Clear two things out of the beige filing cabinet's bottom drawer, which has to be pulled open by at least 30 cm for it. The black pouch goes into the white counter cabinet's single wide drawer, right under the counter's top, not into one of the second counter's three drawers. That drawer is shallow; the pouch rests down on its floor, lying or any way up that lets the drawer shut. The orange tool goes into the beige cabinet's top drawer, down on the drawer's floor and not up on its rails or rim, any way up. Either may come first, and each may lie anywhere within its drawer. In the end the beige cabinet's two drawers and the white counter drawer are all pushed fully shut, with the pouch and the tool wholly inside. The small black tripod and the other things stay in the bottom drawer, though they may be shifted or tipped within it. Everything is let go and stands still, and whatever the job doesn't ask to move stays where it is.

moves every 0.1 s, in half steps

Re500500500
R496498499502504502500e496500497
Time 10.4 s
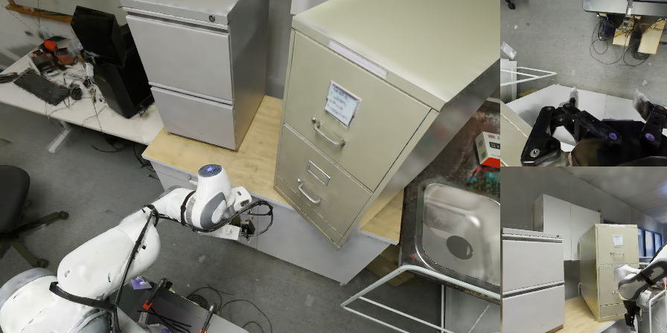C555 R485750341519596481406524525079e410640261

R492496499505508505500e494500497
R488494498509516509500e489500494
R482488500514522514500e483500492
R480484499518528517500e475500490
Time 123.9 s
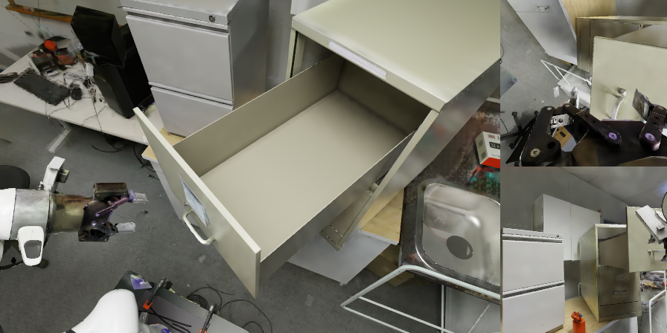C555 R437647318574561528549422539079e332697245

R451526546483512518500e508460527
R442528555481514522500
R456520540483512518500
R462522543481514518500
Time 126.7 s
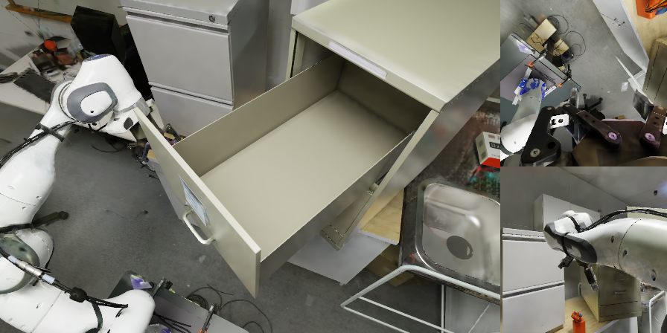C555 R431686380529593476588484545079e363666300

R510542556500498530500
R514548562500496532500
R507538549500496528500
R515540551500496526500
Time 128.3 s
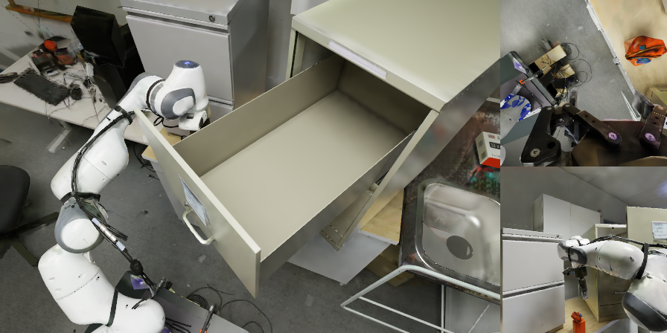C555 R454709407503599485582506557079e391667320

R549556543516480512500
R556564546520478513500
R544558534516482512500
R550564531516482512500
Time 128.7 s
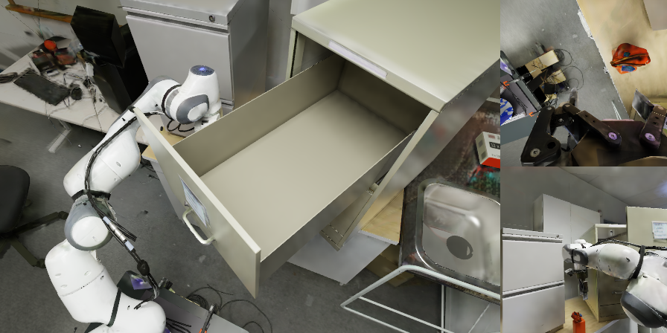C555 R462714413501600493577504564079e396668321

R556568532518480513500
R564574537522476513500
R551566527517482510500
R551568525517482510500
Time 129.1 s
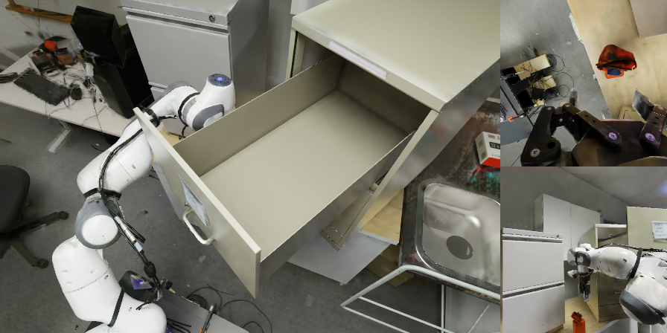C555 R471719417497600503570500571079e400669323

R547564527517482508500
R547566527517482508500
R545564522513484508500
R538560517511488508500
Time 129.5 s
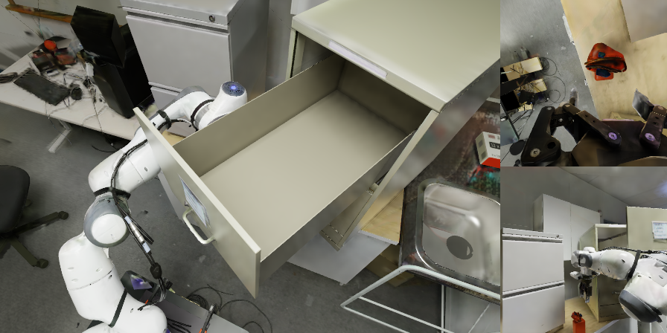C555 R479724421493599511564496577079e405670324

R532554515509490505500
R526548514507490505500
R522546513507492505500
R520544513505492505500
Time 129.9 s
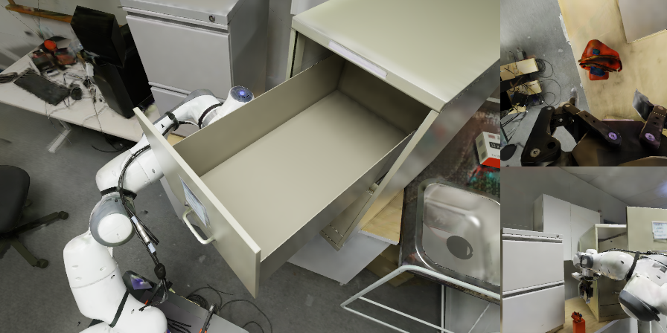C555 R482727423491599514561494579079e407671325

R521544511506494503500
R523544511506494503500
R521544511506494503500
R517542508504494503500
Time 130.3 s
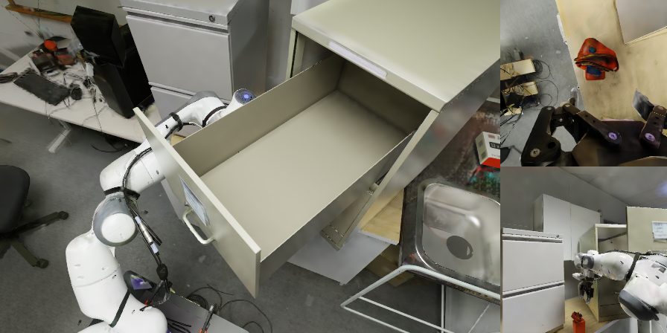C555 R484728424490598517560492580079e409671325

R513538506
R509536505
R507534505
R507534505
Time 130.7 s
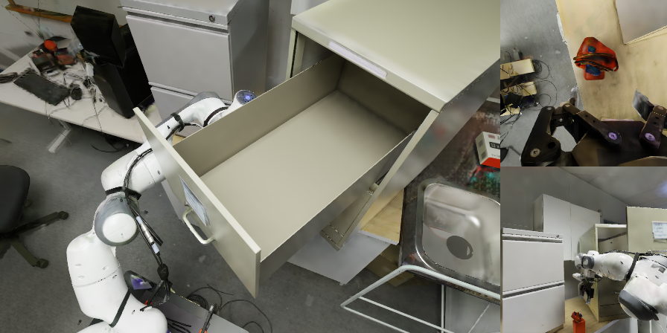C555 R484729424490598517559492580079e409672326

R507534505
R510530503
R508522501
R504512499
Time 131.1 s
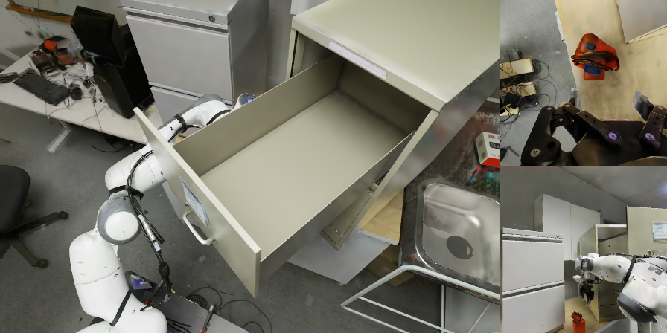C555 R486733425489598517558492581079e410674327

hold
R496494499
R496492499
R496492497
R496492497
R496492497
R496494497
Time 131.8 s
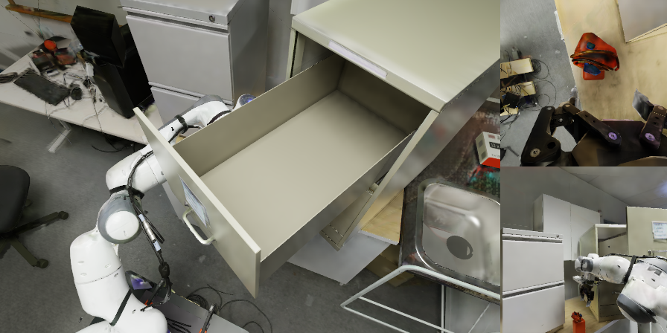C555 R486734425489598517558492581079e410674327

R496494497
R496498497
R496500497
R496502497
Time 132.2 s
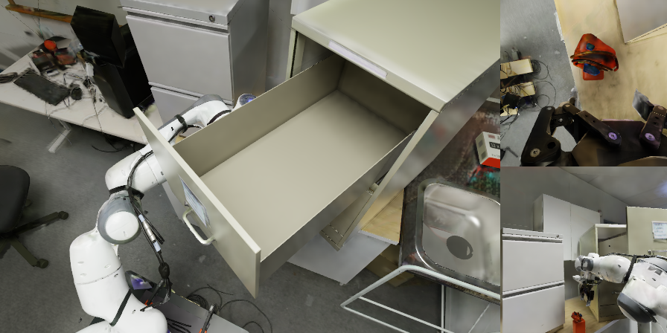C555 R486733425489598518558492581079e410674327

R496502497
R499502496
R501502496
R501502496
R501502496
R496528497494498503500
R494554501489496505500
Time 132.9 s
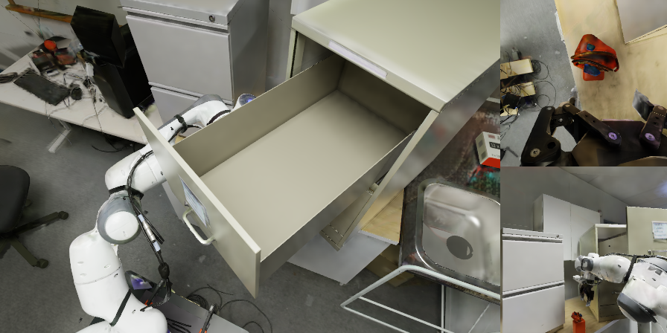C555 R485733425489598517558492581079e410674327

R489582507487494506500
R490600511485494504500
R496598512487494504500
R500588514492496503500
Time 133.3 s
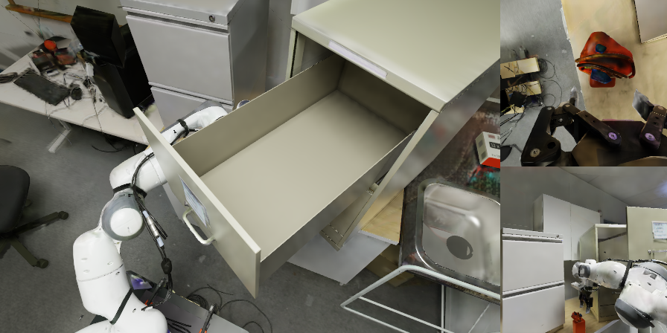C555 R482746425486598511557499582079e409678330

R504572517
R505558519
R507544519
R508538517
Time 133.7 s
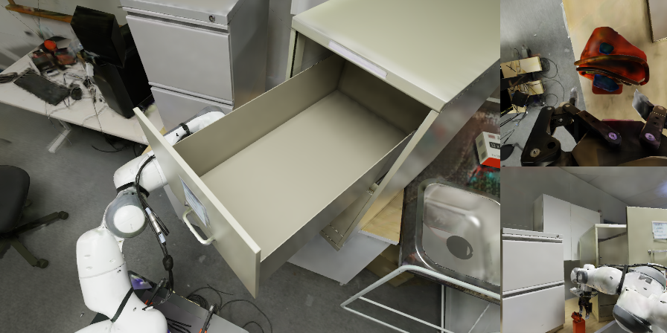C555 R481754425485599508556502583079e409682332

R508534517
R508534515
R508532515
R508532515
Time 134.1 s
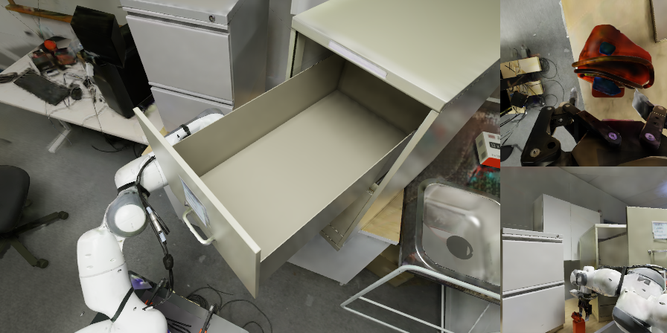C555 R481757426485599508556502583079e409683333

R506532515
R506530513
R506524513
R509520511
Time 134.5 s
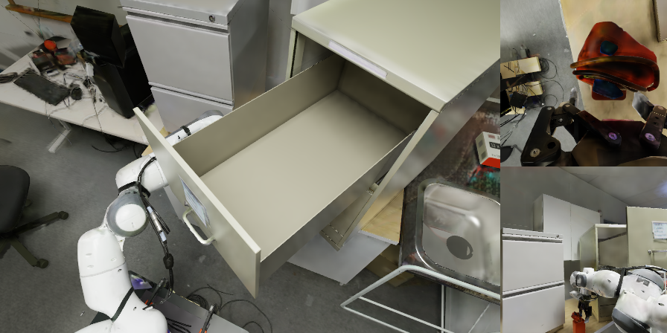C555 R481759426485599508556502583079e409684333

R509516511
R507514511
R506512513
R506512513
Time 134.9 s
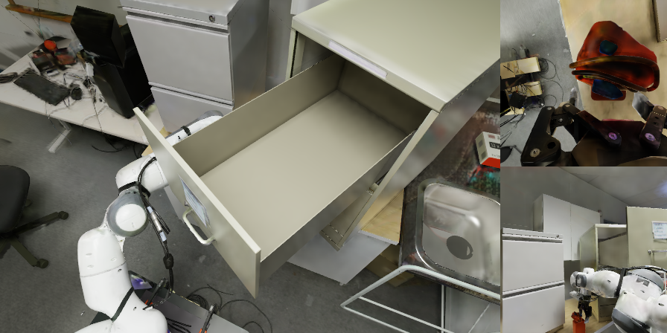C555 R481759427485599509556501583079e409684334

R507512511
R507510507
R506506503
R504500503
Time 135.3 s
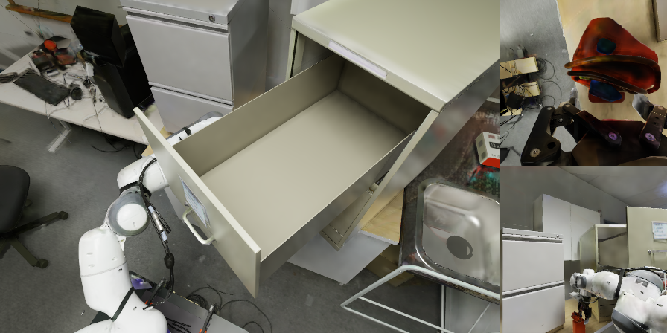C555 R481761427485598510556500583079e409685334

R502496502
R500496502
R500496502
R500496502
R500496502
R500496502
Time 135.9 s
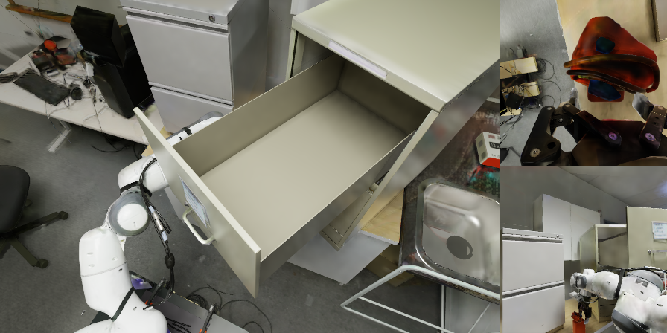C555 R482761428486598510556500583079e409685334

hold
hold
hold
hold
hold
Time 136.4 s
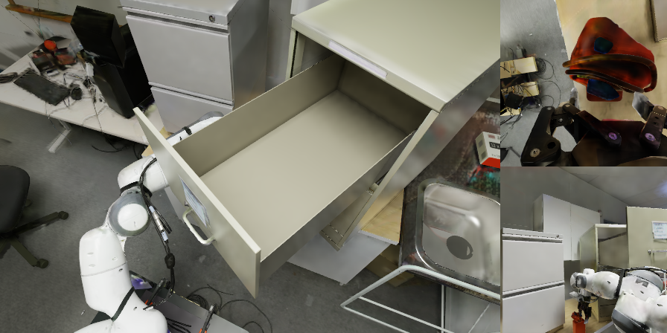C555 R482761428486598510556500583079e409685334

R498500498498500500460
R498500498498500500460
R498500498498500500460
R498500498498500500460
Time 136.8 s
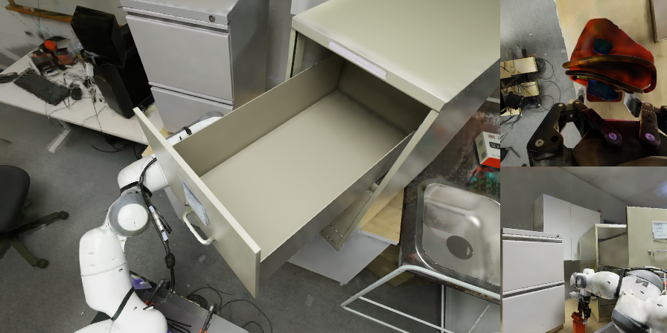C555 R482761428486598510556500583057e409685334

R498500498498500500460
R498500498498500500460
R498500498498500500460
R498500498498500500460
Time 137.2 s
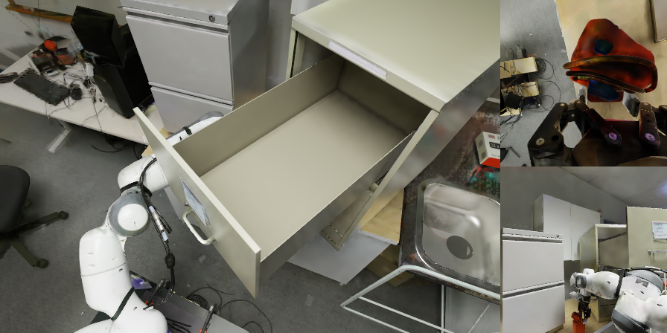C555 R482761428486598510556500583056e409685334

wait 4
R495476493
R491452491
R482410487
R478368487505500497490
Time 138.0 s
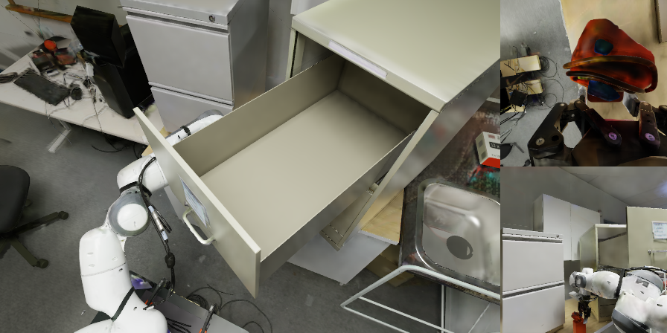C555 R481758426486599506555502584056e409684334

R467330487510498489490
R469354492511498493490
R459350488511498491490
R458352484514496488490
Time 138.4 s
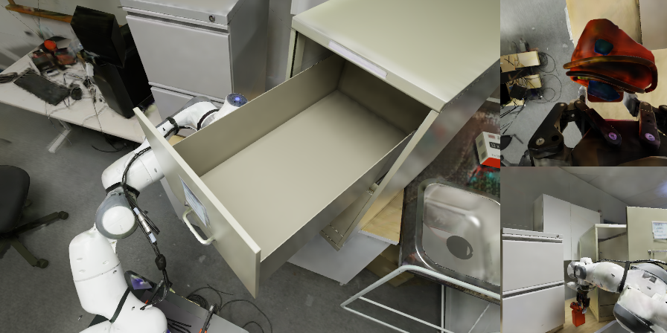C555 R477739426493599508553497585056e404678330

R459342478515494482490
R451332477515494480490
R447328476517494480490
R447330474517494480490
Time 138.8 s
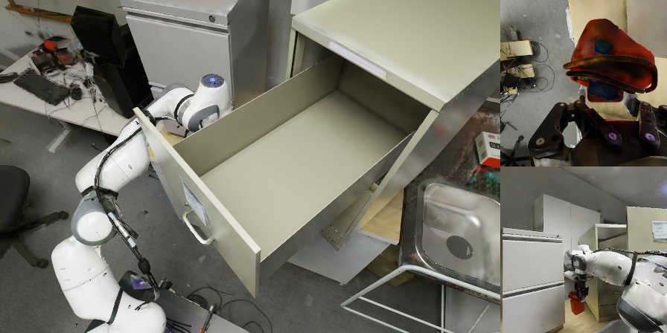C555 R471717425506599511549488586056e396671324

R451332473517492482490e450432424
R455334472517492482490e458436425
R457334472519492482490
R459332474521490483490
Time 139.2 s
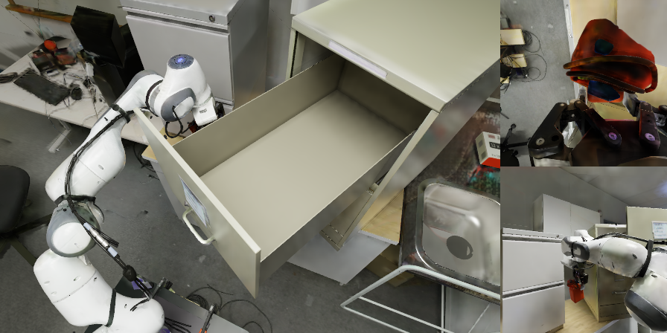C555 R465696421518597515543479587056e389665316

R459330476523490481490
R459328476523490481490
R461328474523488481490
R463328473525488483490
